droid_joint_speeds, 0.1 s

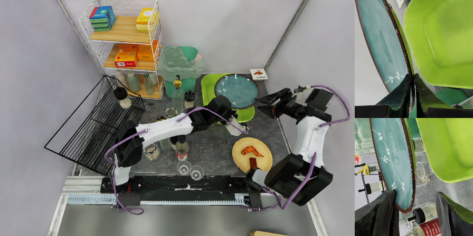R joints -37 73 63 -39 -54 34, 312 -340 256, 79 44 -43, -26 -40 -88, 50. L joints -64 114 98 -13 -7 80, 309 -198 236, 49 -74 -47, -36 32 -88, 4. Camera -114 17 859, 50 2 -86, 0 -100 -2

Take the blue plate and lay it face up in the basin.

[0.12, 0.06, -0.07, 0.20, 0.07, 0.11, 0.41, 0.00, 0.00, 0.00, 0.00, 0.01, 0.00, 1.00]
